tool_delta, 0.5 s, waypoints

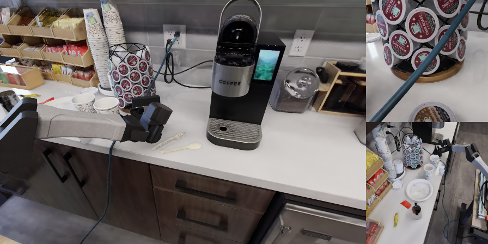R -154 433 588, -32 19 93, 95 5 32, 55. Camera 453, 0 59 81, 100 0 0

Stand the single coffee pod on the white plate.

R508501499500500498483
